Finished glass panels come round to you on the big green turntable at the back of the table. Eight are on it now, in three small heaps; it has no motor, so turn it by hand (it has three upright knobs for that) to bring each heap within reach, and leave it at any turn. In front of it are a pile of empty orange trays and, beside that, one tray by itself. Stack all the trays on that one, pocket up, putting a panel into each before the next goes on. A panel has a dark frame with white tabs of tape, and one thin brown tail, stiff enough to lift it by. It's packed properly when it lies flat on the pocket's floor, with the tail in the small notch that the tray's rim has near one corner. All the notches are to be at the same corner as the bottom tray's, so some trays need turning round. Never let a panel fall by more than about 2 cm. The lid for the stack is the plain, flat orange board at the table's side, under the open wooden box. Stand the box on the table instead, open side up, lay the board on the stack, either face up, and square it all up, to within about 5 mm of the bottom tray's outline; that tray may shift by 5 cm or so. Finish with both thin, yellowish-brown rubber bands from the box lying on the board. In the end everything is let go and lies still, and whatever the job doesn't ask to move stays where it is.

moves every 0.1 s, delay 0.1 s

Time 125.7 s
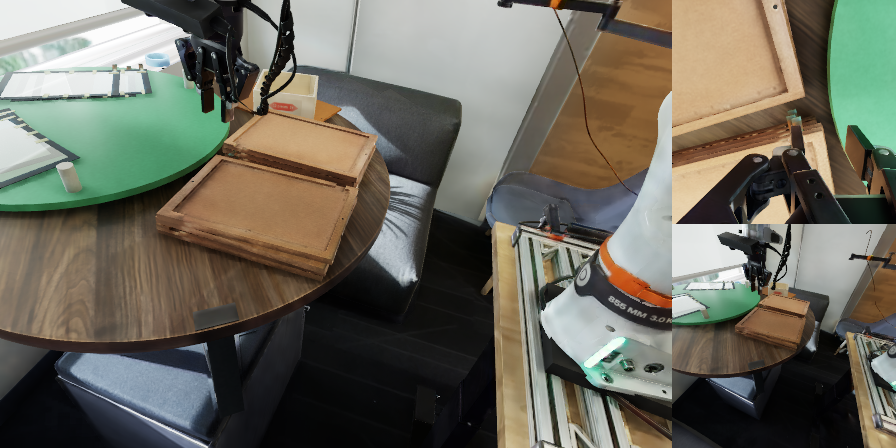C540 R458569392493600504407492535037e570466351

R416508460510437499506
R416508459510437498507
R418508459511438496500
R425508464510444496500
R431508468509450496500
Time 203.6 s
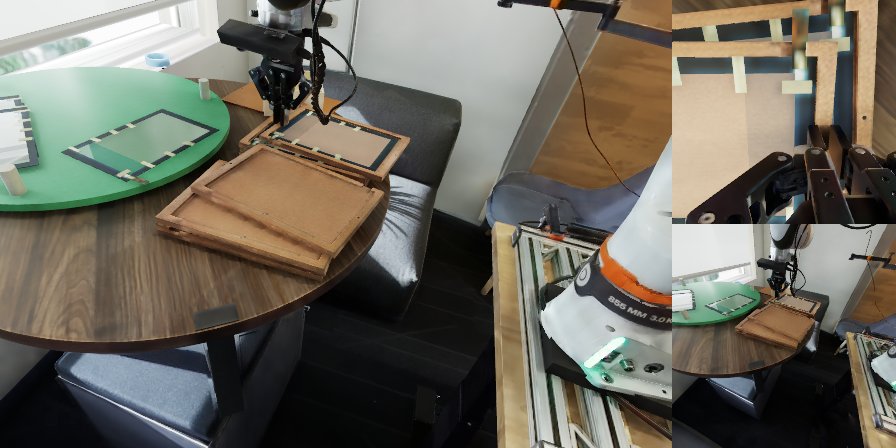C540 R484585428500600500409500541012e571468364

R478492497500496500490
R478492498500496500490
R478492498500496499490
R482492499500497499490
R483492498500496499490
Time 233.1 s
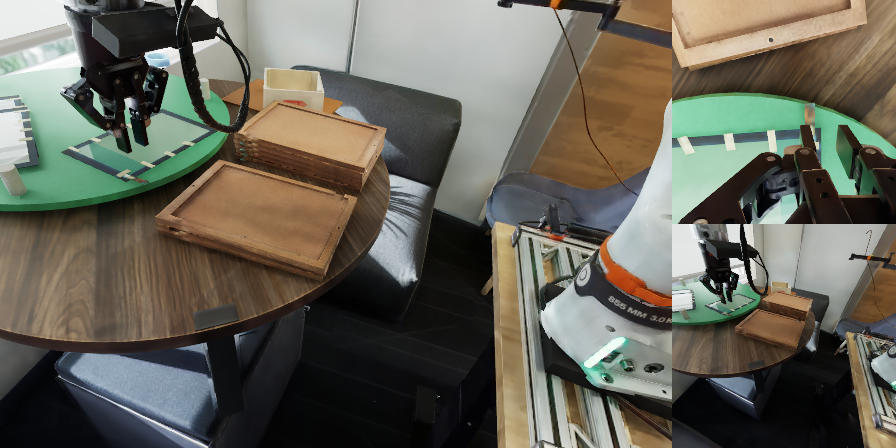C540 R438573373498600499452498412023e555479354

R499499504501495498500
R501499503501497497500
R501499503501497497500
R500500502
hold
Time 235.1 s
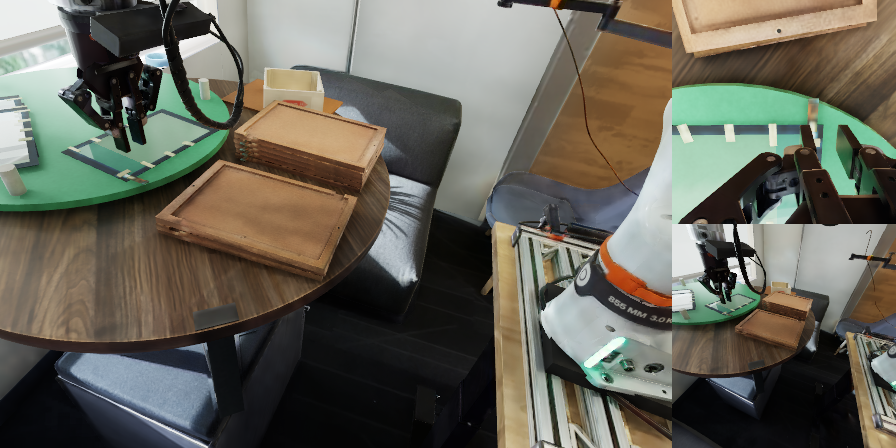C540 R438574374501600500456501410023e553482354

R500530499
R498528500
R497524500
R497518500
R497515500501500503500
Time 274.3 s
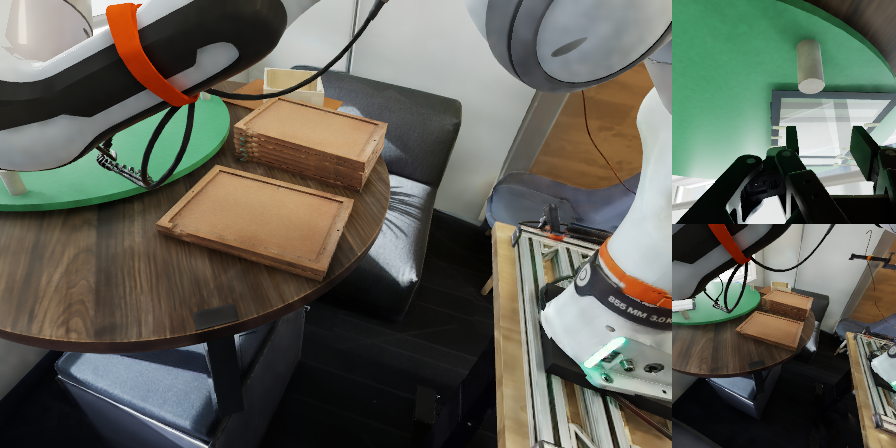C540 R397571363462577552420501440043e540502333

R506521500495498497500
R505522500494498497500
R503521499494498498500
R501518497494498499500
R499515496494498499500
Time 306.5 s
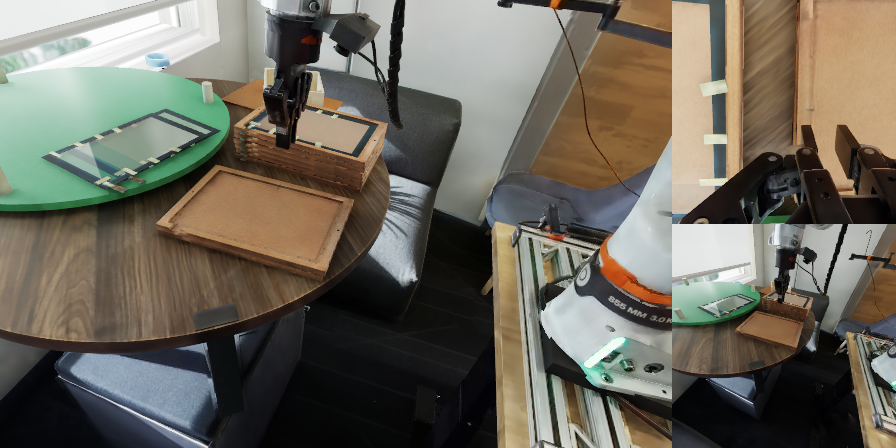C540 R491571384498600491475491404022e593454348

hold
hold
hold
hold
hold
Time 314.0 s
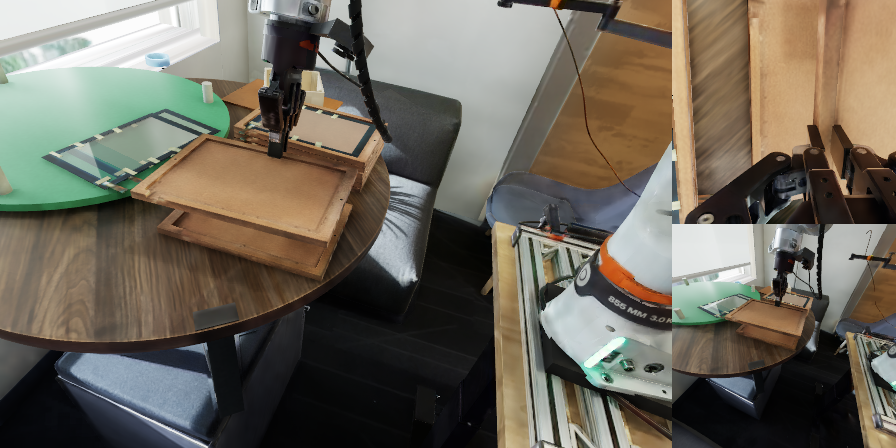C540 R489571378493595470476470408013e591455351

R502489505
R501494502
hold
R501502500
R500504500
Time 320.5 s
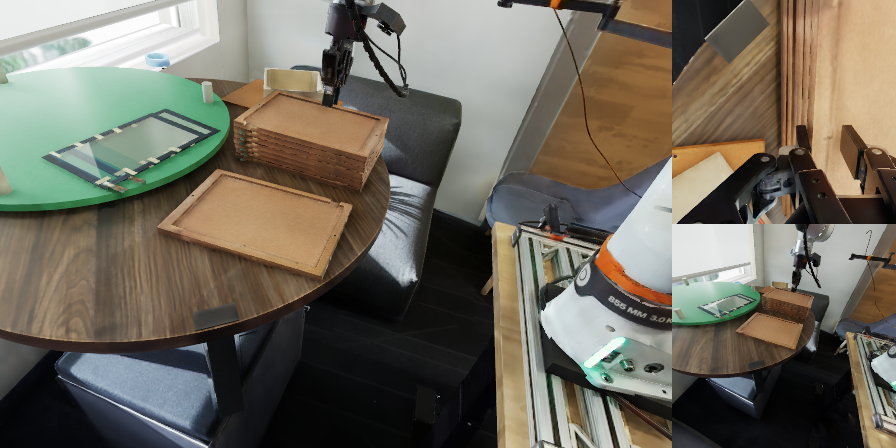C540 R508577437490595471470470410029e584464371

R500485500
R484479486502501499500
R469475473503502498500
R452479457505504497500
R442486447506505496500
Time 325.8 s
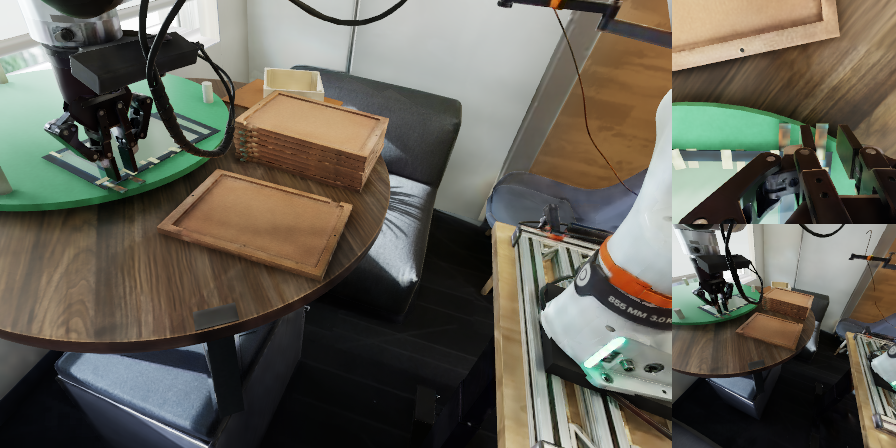C540 R436582366503600500454501411023e550485350

R489517501500501503500
R489516501500501503500
R489516501500501503500
R490517501500501503500
R490515501500501503500
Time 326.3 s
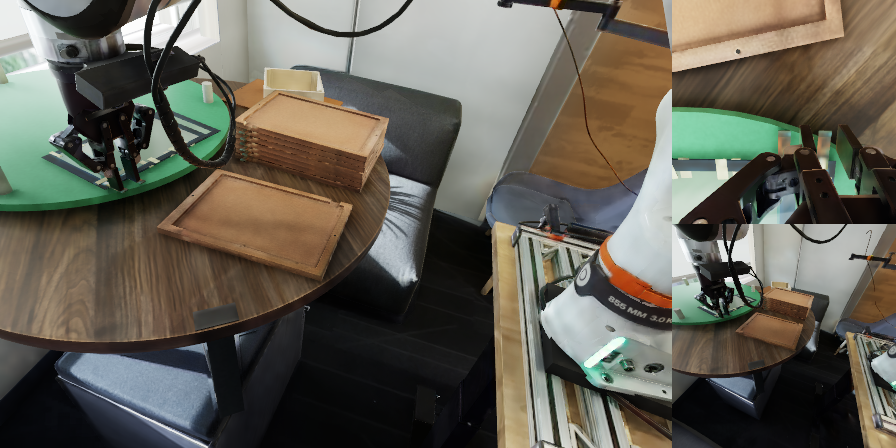C540 R436585366503600500454501411023e549486350

R490512501500501503500
R490509501500501503500
R490508501500501503500
R490507501500501503500
R491507501
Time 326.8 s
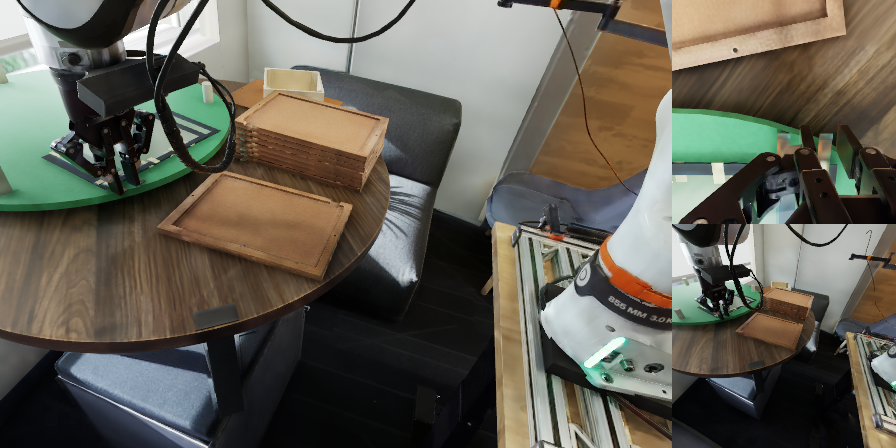C540 R435587366502600500454501411023e549487350

R494505500
R496503500
R497500500
R497498500
R498498500
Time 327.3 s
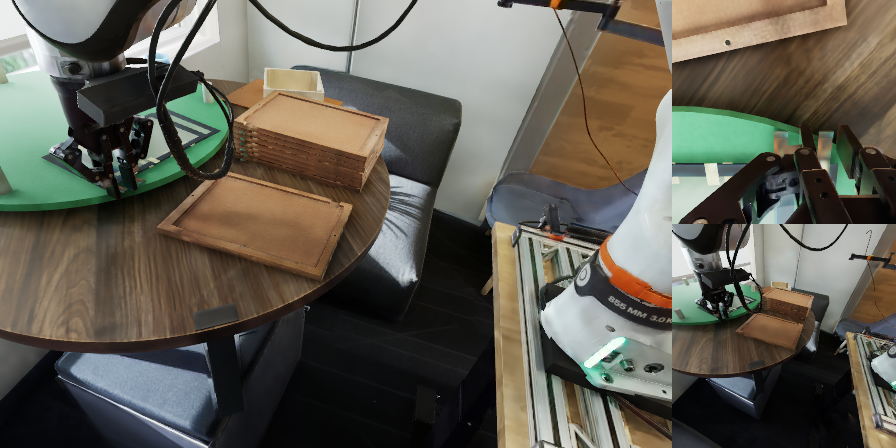C540 R434588366500600500454500411023e548488350

R498498500
hold
hold
hold
hold
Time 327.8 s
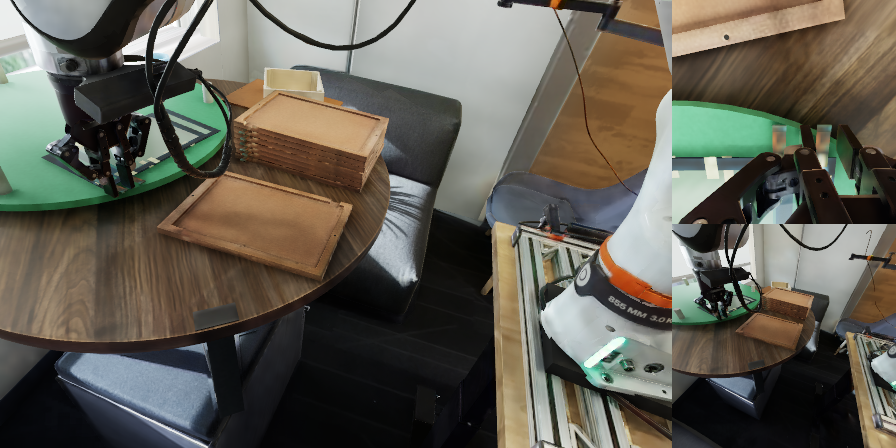C540 R433588366500600500454500411023e548488350

hold
R502500499
R502499499
R502499499
R502499499
R502499499
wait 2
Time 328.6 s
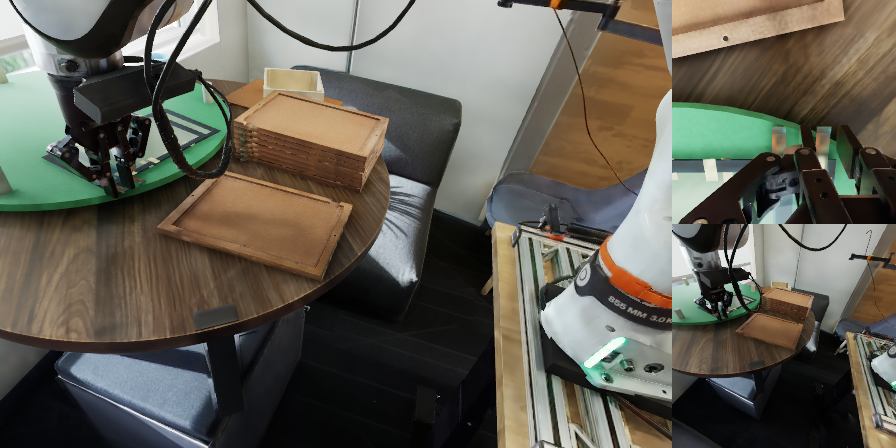C540 R433588366500600500453500412023e548488350

hold
R501499500500500500476
R500499500500500500476
R500499500500500500478
R500499500501500500488
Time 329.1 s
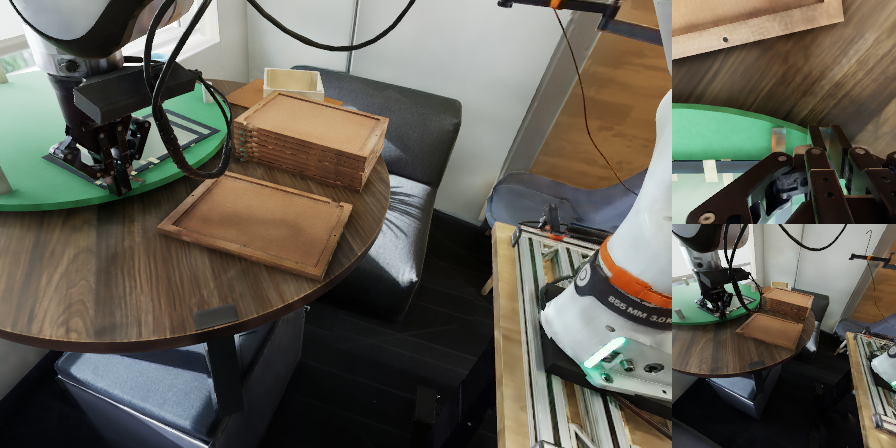C540 R433588366500600499453500412008e548488350

R500500500501500500492
R500500500501500500492
R500500500501500500492
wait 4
R501491501
R501482502
R501462502
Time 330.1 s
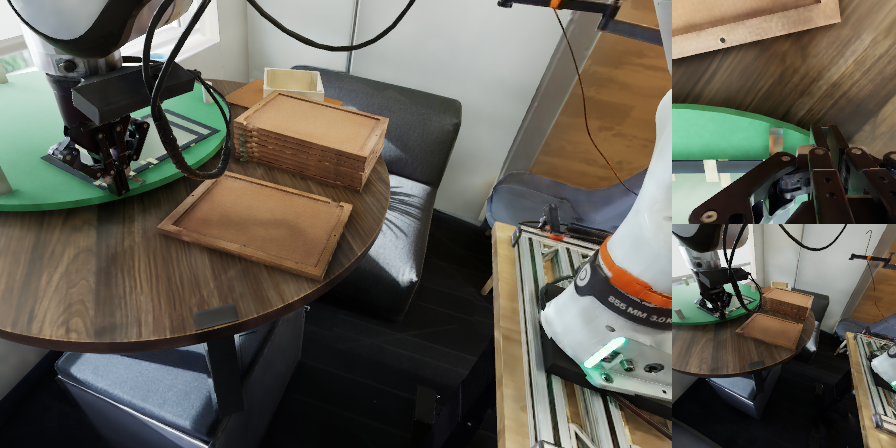C540 R433586366500600500453500411008e549487350

R502444502
R512436511500509500492
R521436519500517500492
R536454533500530500492
R548472541499539500492
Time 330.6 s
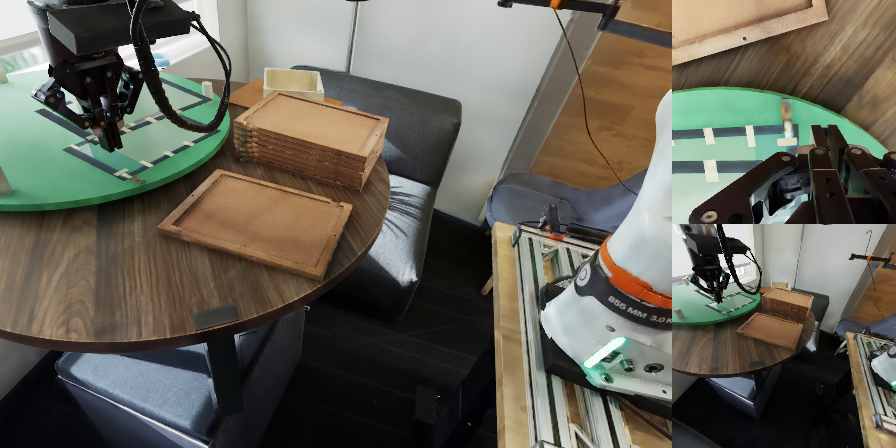C540 R435567371500600501442501419008e553481350

R558488545498545500492
R563495546498547500492
R562496545498549501492
R561495543498549502492
R559494541499549503492
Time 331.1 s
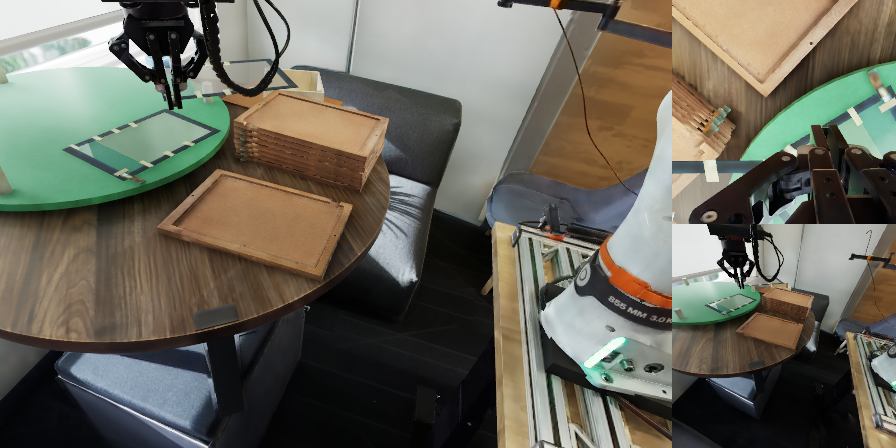C540 R456562393503600502404503472008e565470352

R558494541499549504492
R555496538499547504492
R552499536499545504492
R538509523499532504492
R524518511499521504492
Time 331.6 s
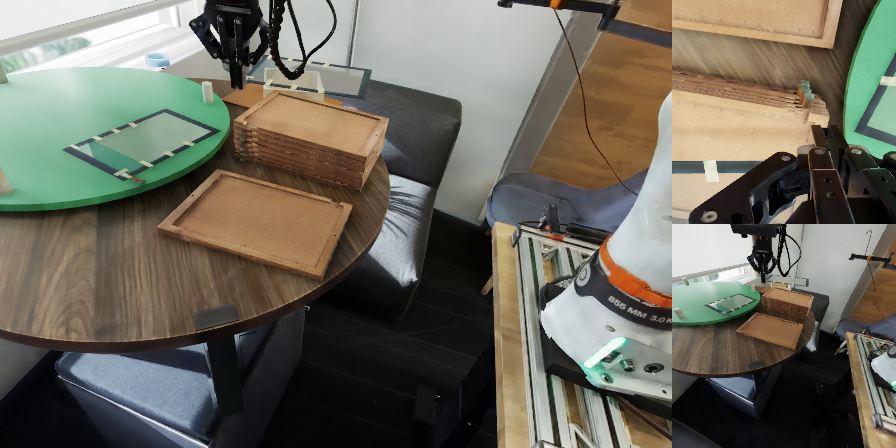C540 R474561409503600501403503526008e574464353

R511517500499511504492
R504513495499505503492
R501506495499502503492
R499502495499501503492
R498501496499501504492
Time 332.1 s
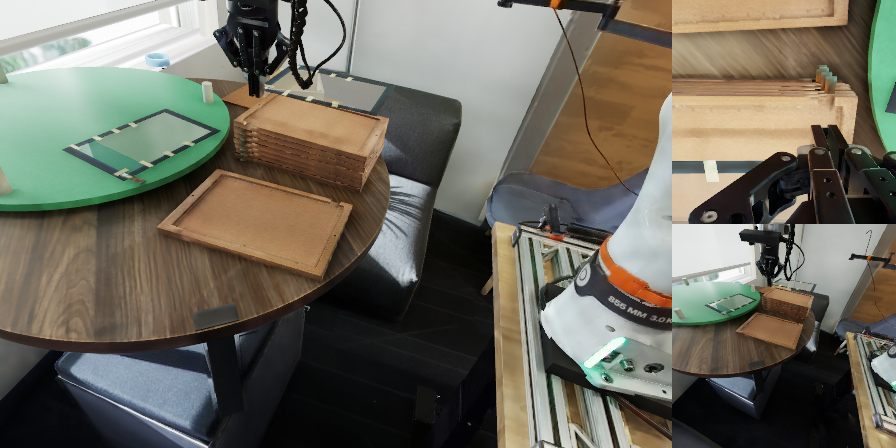C540 R477564410503600501405503532008e576462354

R498501496499501504492
R499501496
R501500497
R501499498
hold
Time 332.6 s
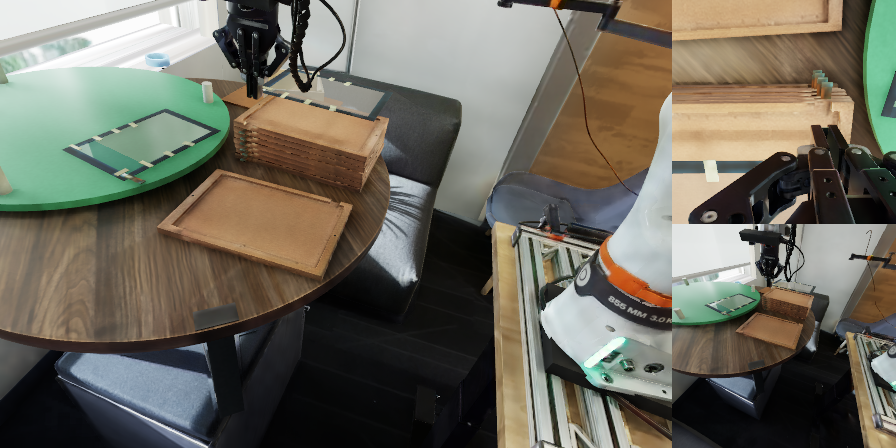C540 R476564408500600500405500532008e577462353

hold
hold
hold
hold
hold
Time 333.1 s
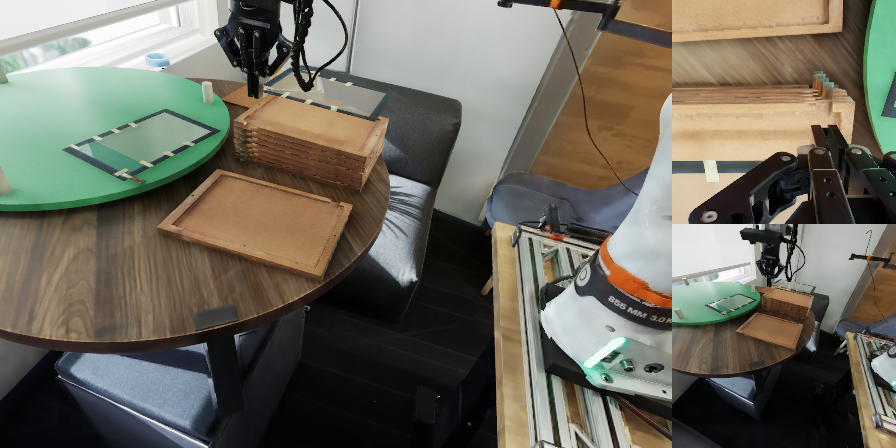C540 R476564408500600500405500533008e577462353

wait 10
R496508498
R492515495
R490520494
R490522493
R491520494
R492516495
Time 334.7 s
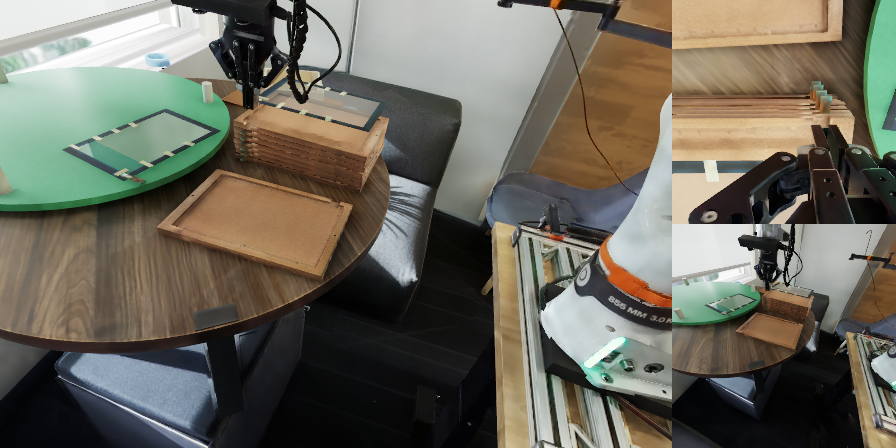C540 R474571406500600500405500532008e574463354

R493512496
R494508497
R495507497
R496508498
R497509498
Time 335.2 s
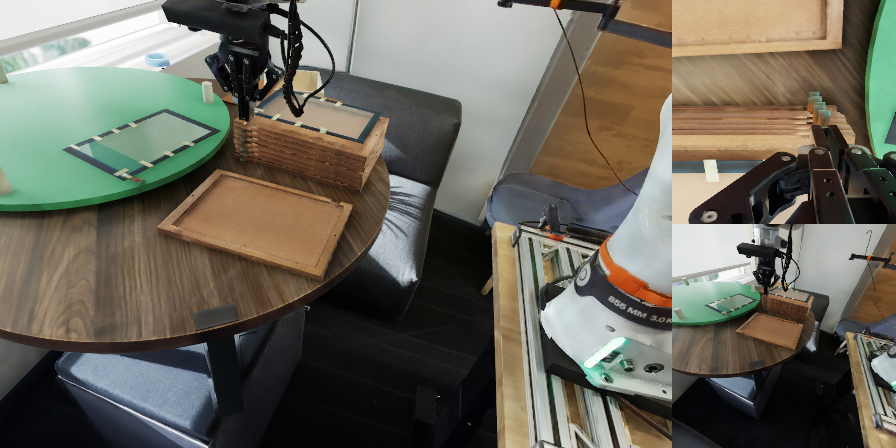C540 R472574406500600499405500531008e572465354

R497508498
R498506498
R498503498
R499501498
R499500498
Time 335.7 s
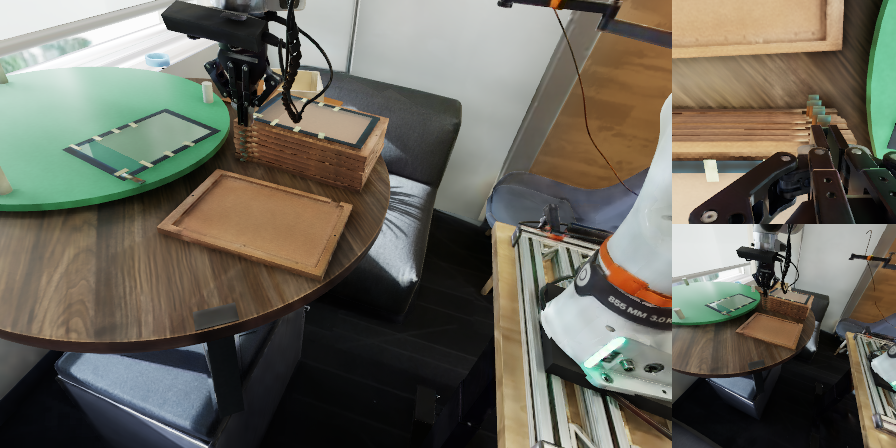C540 R472576406500600500405500532008e571465354

R499500498
R499500497
R499500498
hold
hold
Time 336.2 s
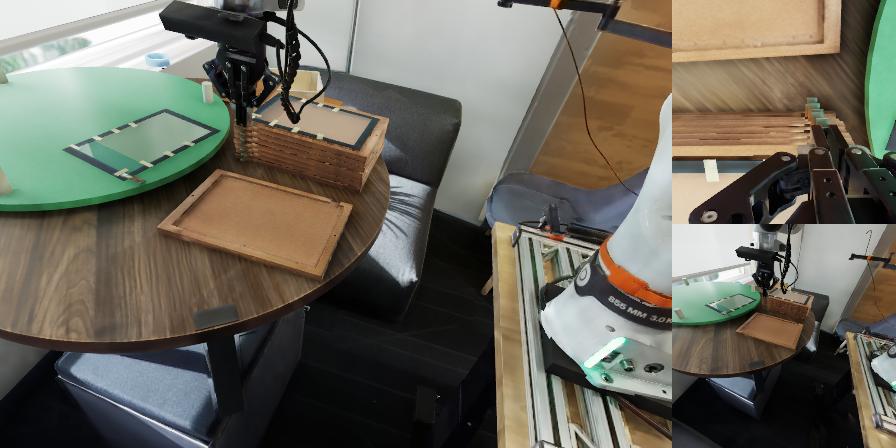C540 R471576405500600500405500532008e571465354

hold
hold
hold
hold
hold
hold
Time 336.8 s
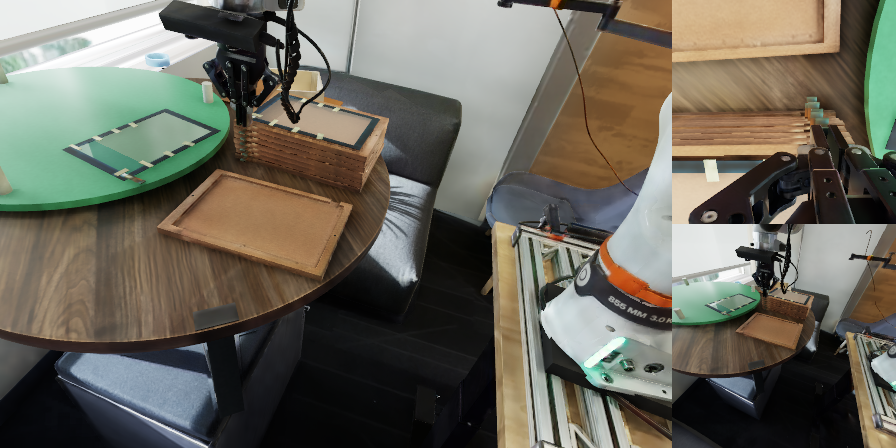C540 R472576405500600500405500533008e571465354

hold
R501500499500499500514
R500500500500499500514
R500500500500499500514
R500500500500499500506
hold
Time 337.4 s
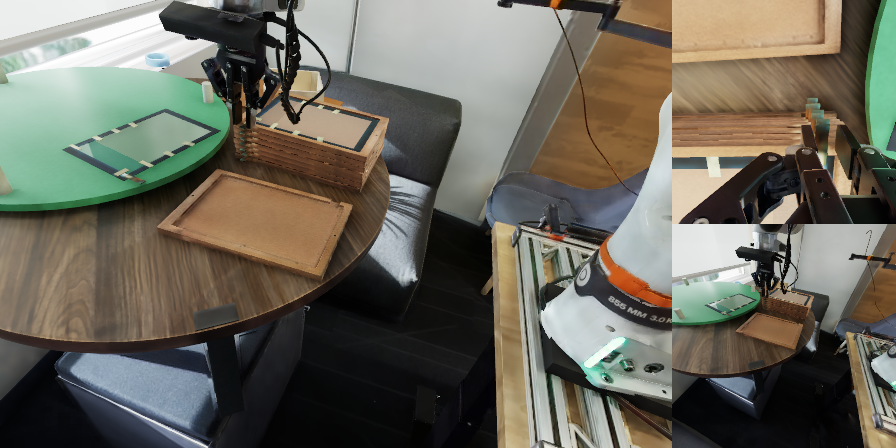C540 R472576405500600500405500532022e571465354

hold
hold
hold
hold
hold
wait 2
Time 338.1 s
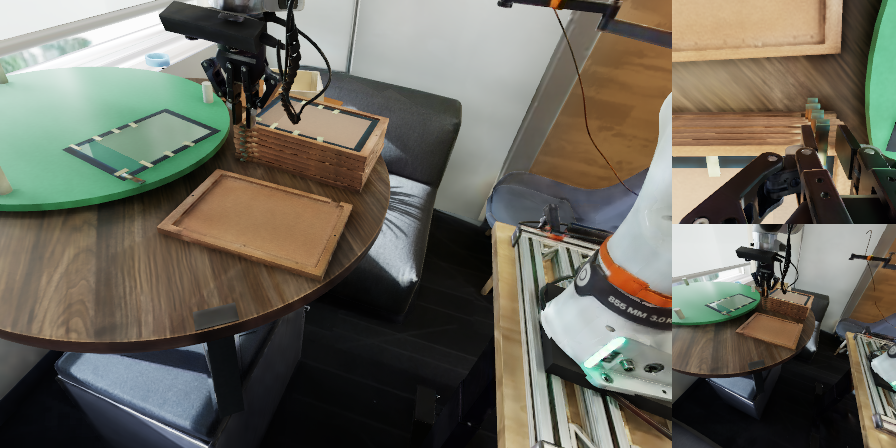C540 R472576405500600500405500532022e571465353

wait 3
R500491500
R500483500
R502477485502488499500
R505472470503477498500
R509478451505463496500
R515487437507454494500
R520498430508448492500
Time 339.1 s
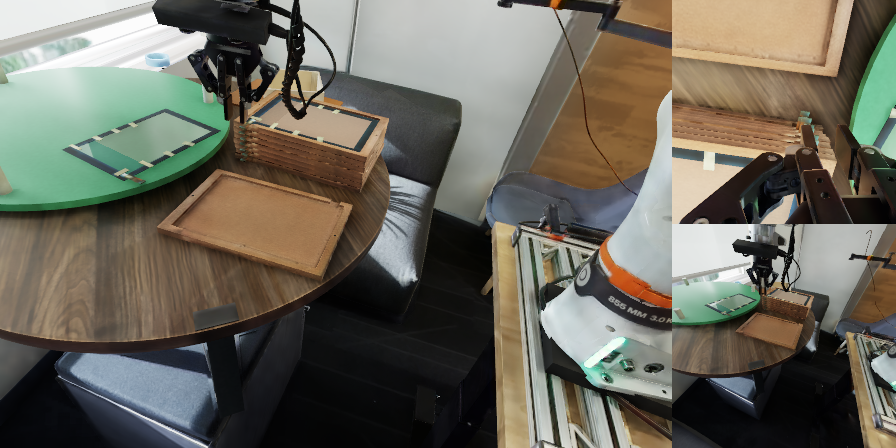C540 R470571392501600505400501495022e575462350

R522506430508446491500
R520513434508446491500
R519518438508446492500
R517521441507448491500
R516523443507449491500
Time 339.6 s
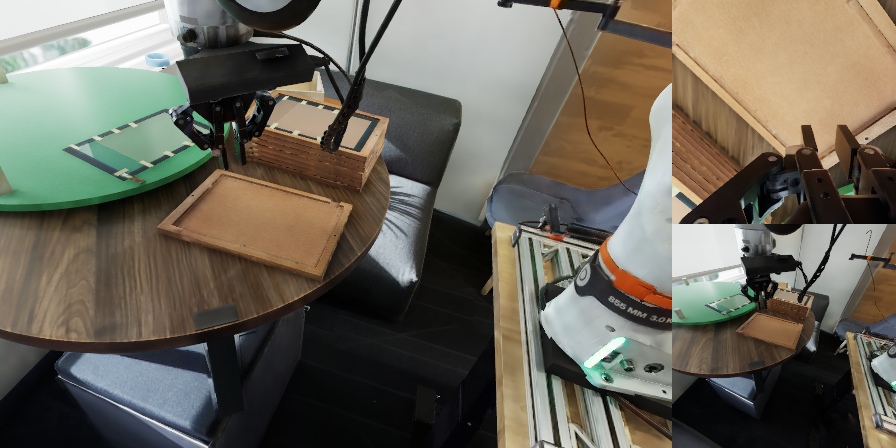C540 R475578364506599514427514433022e578460343

R514522448506452490500
R511521452506454490500
R507515465505464492500
R503511477504473494500
R500506492503484497500
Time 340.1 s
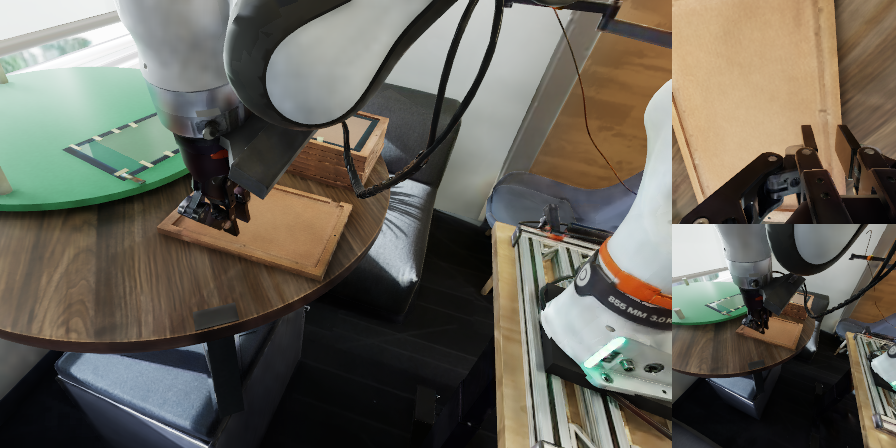C540 R480585347508597521466522409022e578460339

R498502501503491499500
R497500506503496500500
R497499506502498500500
R497499506
R497499506
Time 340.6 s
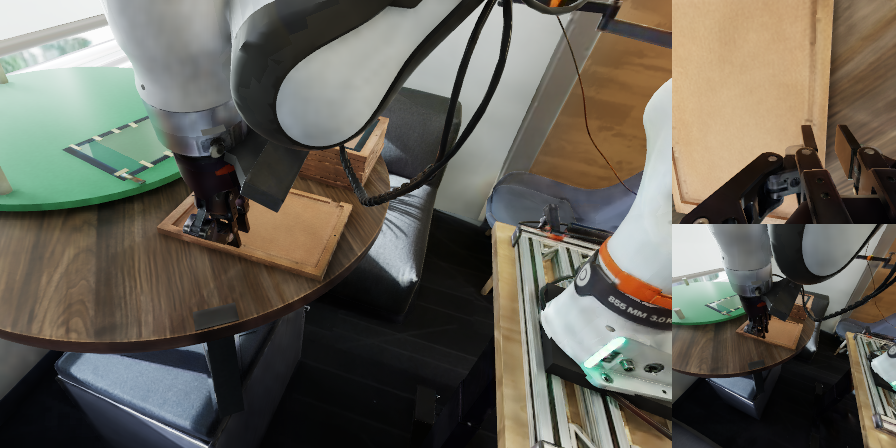C540 R480586346508597522473523407022e577460339

R497499506
R497499504
R497499502
R498499500
R498499499
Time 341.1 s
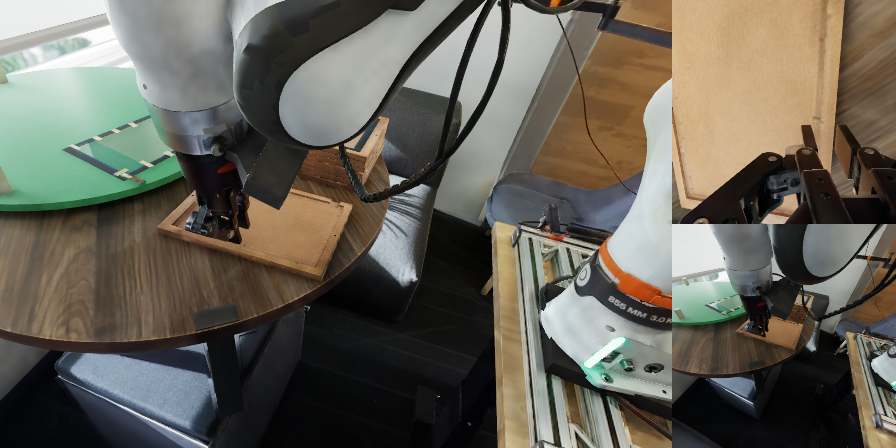C540 R480586347507597524474525407022e577460339

R498500499
hold
hold
hold
hold
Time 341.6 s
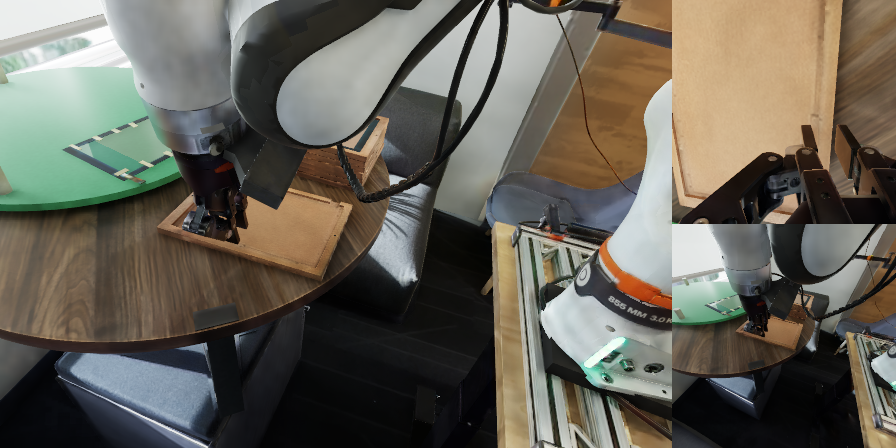C540 R479586347507597523474524407022e577460339

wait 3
R501504500
R501510500
R501514499
R500515499
R500514499
R500513499
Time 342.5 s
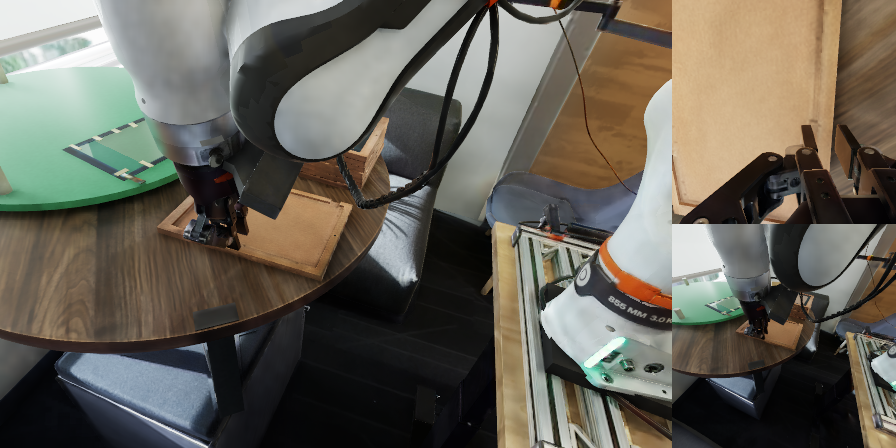C540 R479590347508597524473525407022e575461339

R500509500
R500509500
R500509500
R501507500
R501505501
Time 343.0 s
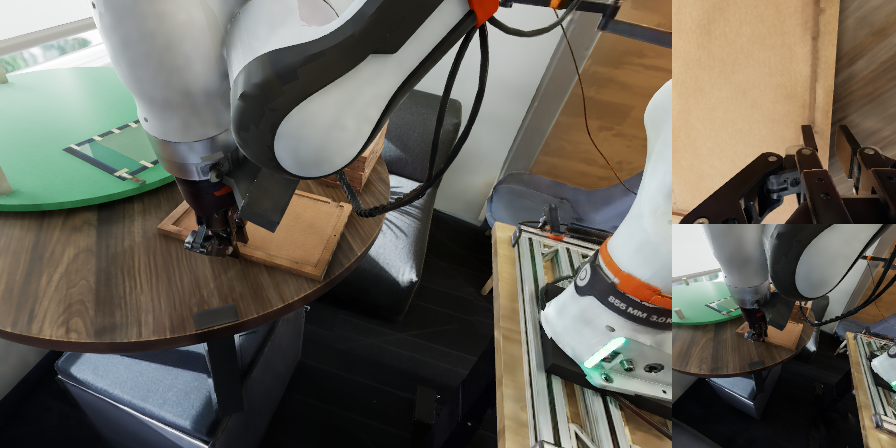C540 R479593347508597524474525407022e573462339

R501503501
hold
hold
hold
R502502500
R502503500
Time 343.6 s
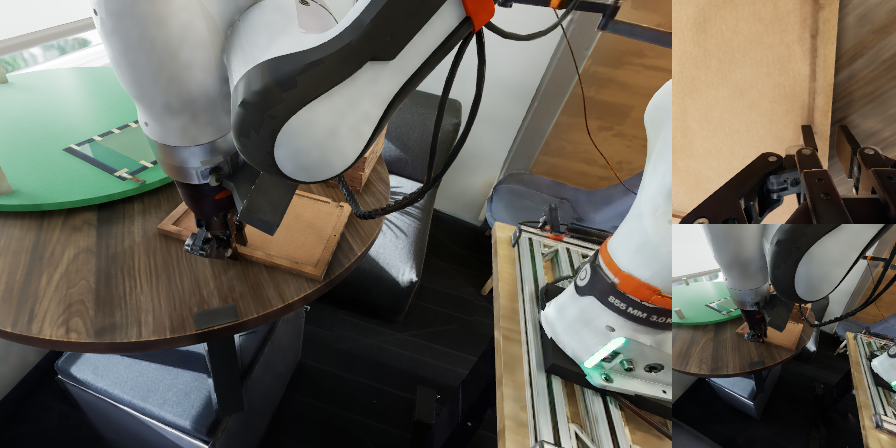C540 R479594347508597524473525407022e573463339

R503502501
R502501501
hold
hold
hold
R501500501500499500478
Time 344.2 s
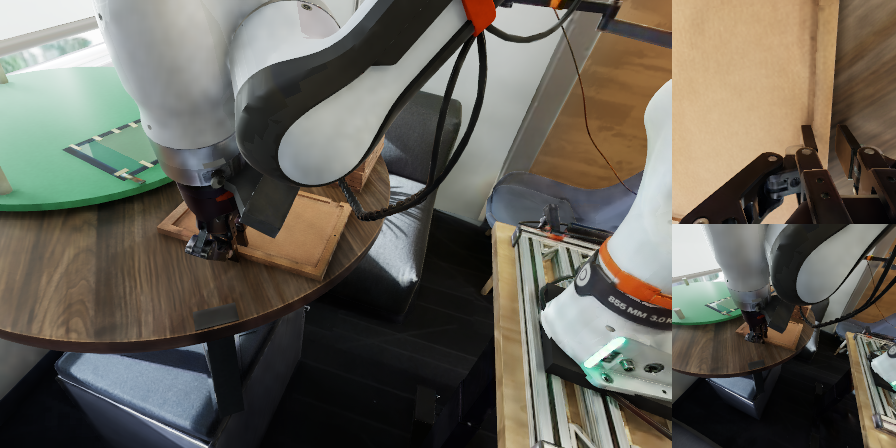C540 R479594347507597523473525407020e573463339

R501500500500499500478
R501500500500499500480
R502500499500500500487
R502500499500500500487
R502500499500500500487
R502500499
R502500499
R502500499
R502500499
R502496499
R502491499
R502487499
R502482499
R502477499
R502473499
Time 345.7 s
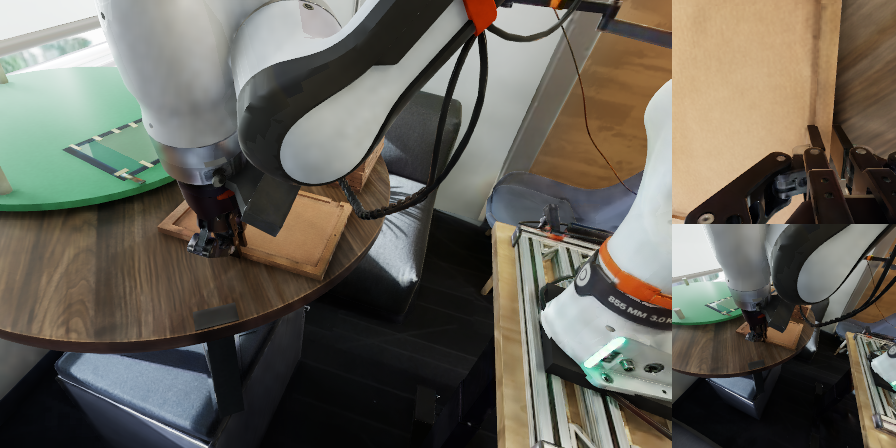C540 R479594347507597524473525407013e573462339

R501467499
R501463499
R502457499501500499490
R503452498
R503449498
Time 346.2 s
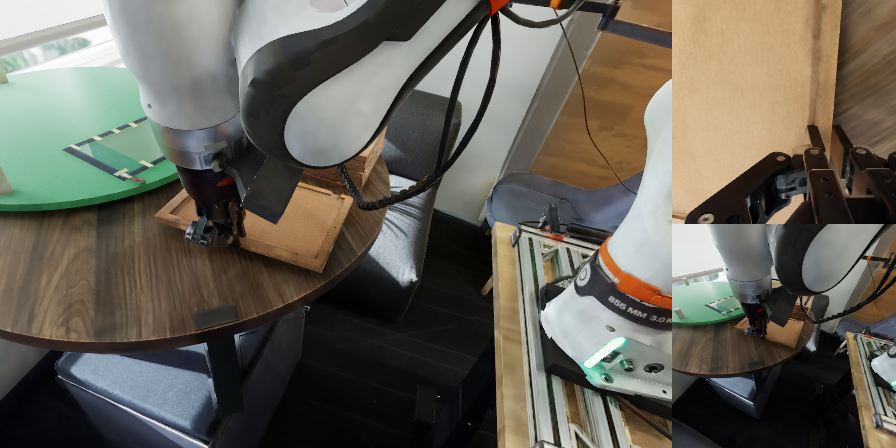C540 R479588347505597524473525407013e577460339

R502447497
R502447497
R501447496500499497490
R500450496500498497490
R500453495499498497490
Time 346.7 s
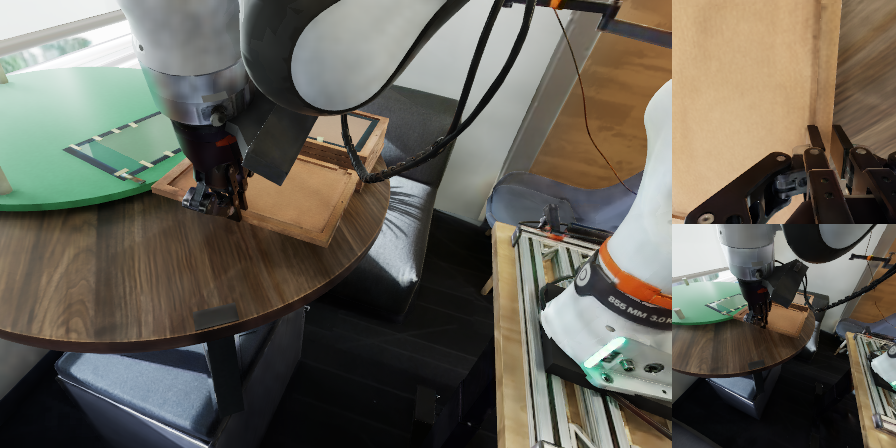C540 R480576348505596527472527408013e582458339

R499463495499498497490
R500471495498499497490
R500478495498499497490
R500481495498499497490
R500481495499499497490
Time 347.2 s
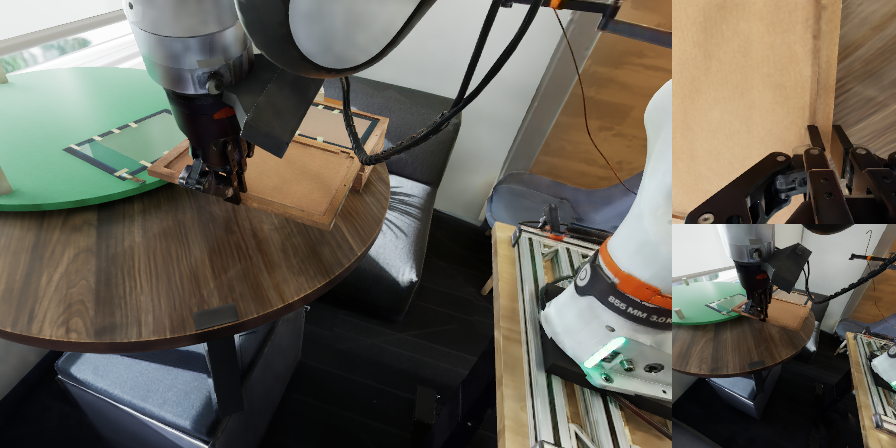C540 R480571348506596527472527408013e585457339

R499481495499499497490
R499482496
R500487497
R502493499
R503499501
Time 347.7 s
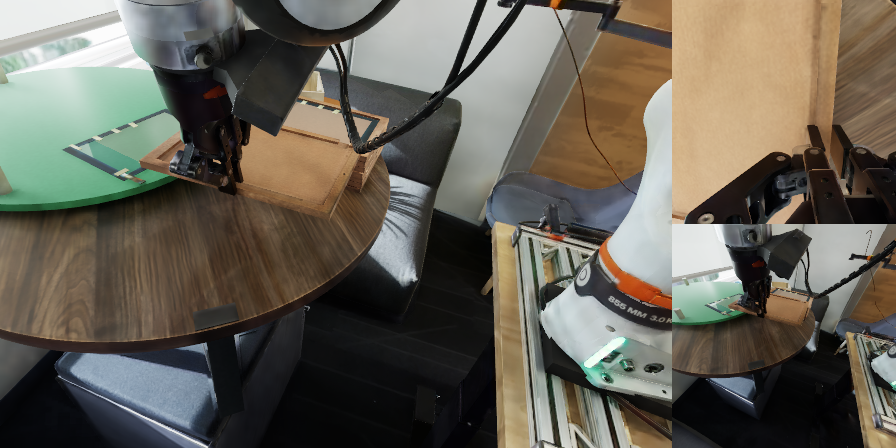C540 R479566346507596526474527407013e585456338

R502503501
R501504501
R501503501
R501503501
R502503505499504501490
R504503510499509501490
R506503517499516501490
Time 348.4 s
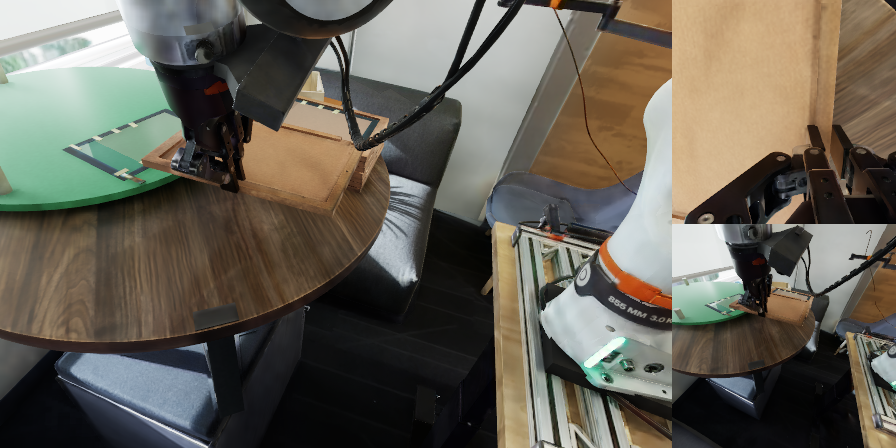C540 R480566347508596525472526408013e585456339

R507502523499522501490
R509501528500526501490
R509500530500529501490
R510500533500534501490
R510499535500537501490
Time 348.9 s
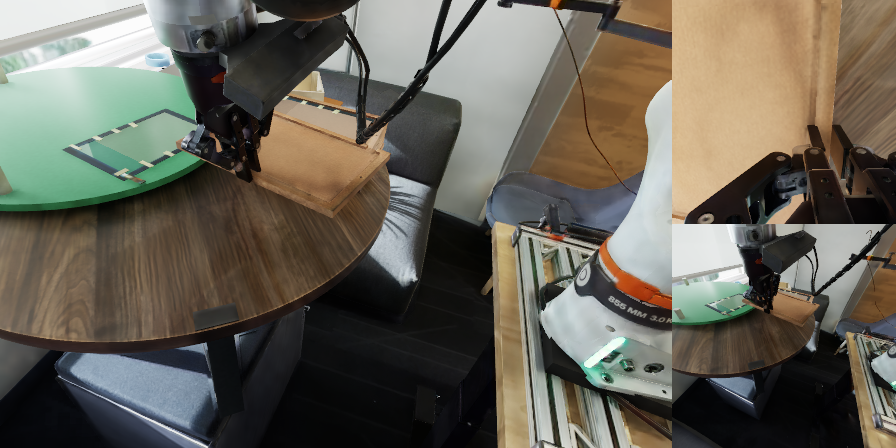C540 R484567356515597520446525420013e585456341

R510498537501540500490
R509498538501541500490
R508499538501542500490
R507501538501542500490
R507502539501542499490
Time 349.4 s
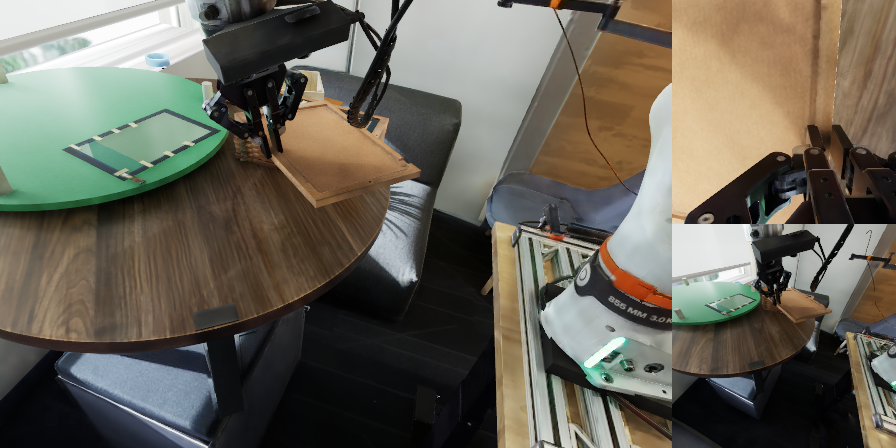C540 R489566370522597511414525455013e585457344

R507502539500542499490
R507502539500542499490
R508502539500542499490
R508502538501542499490
R508502538501542498490
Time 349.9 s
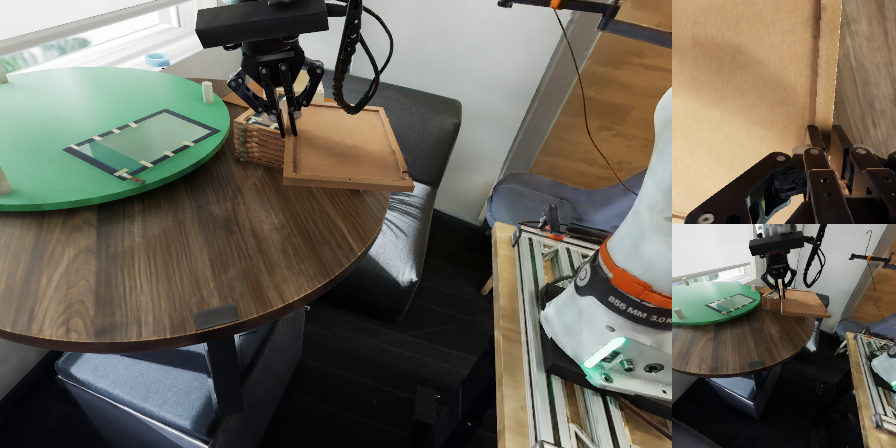C540 R494566385524597499403524502013e584458348

R508502538500542498490
R508502538500542499490
R508502539500542499490
R508502539500543499490
R508501538500543498490
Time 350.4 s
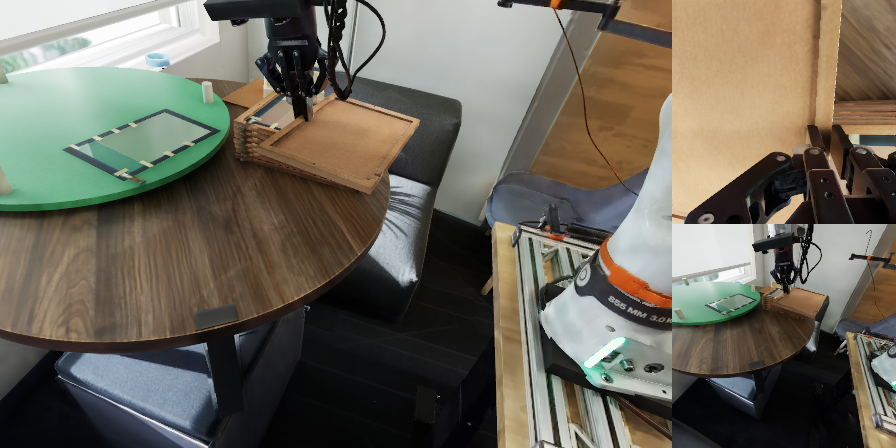C540 R499566399521597487416524549013e583458352

R508501538499543498490
R508501538499542498490
R508502539499542498490
R508502539499543499490
R507502540499543499490
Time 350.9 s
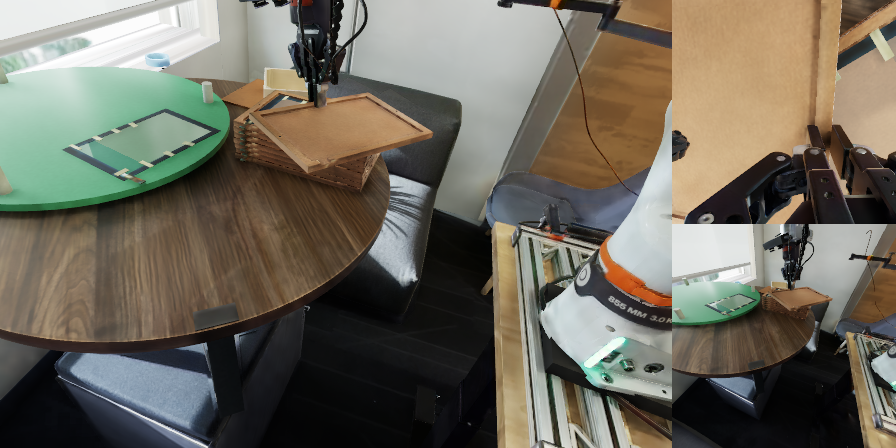C540 R504566413512597479450525583013e583459357

R507502540499543499490
R506502542500543499490
R504502540500541500490
R503503539501538500490
R501503536501535501490
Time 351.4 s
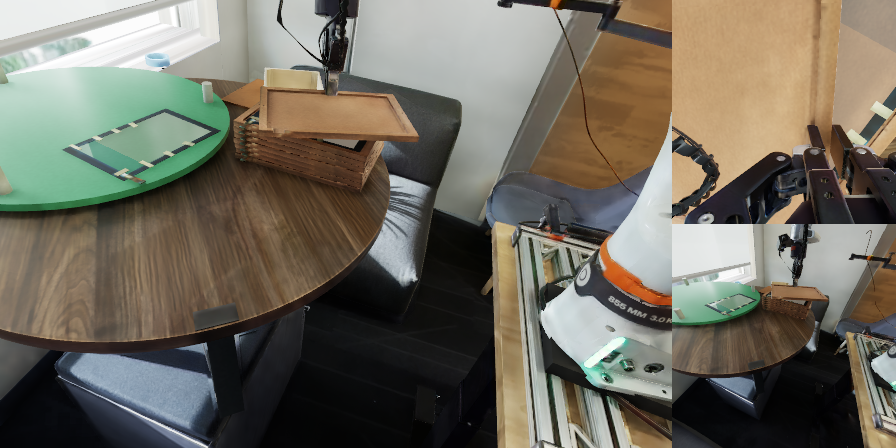C540 R509566426502596474495526596013e584460360

R500503534501532501490
R499508530501529501490
R499512528501526501490
R497517521501519501490
R496521514501513501490
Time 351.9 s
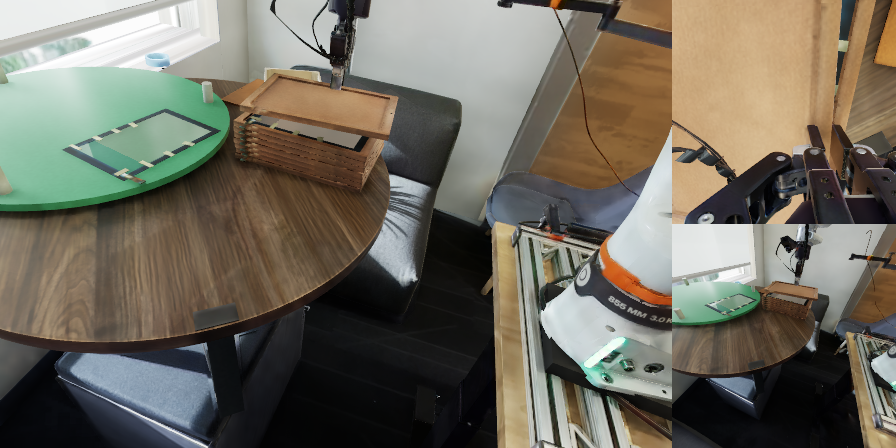C540 R511567435494597475524526594013e583461362

R495520509501508501490
R495517507501506501490
R495514506501506501490
R495511506501505502490
R495508505501505502490
